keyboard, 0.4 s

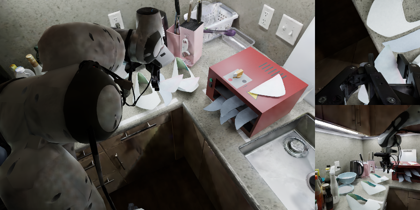R -70 669 635, -2 100 1, 5 -1 100, 41. Camera 862, -8 79 61, 99 10 0

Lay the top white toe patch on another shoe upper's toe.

> a52 f23 w12 e1 x39
